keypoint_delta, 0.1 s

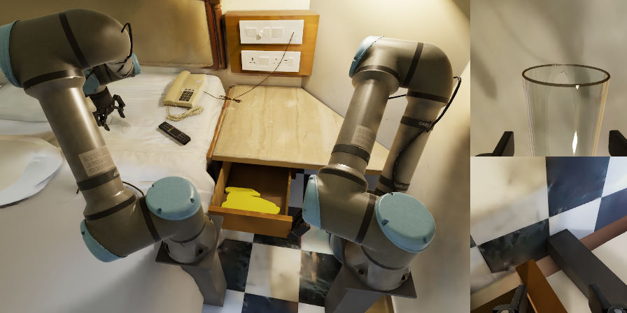R 130 991 501, -63 72 -28, -19 -50 -85, 60. L -576 758 918, 4 100 -3, 47 0 88, 87. Camera 851, -6 74 67, 100 8 0

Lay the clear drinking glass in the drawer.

R500500500499498496501502504 L500506500502500504498500496
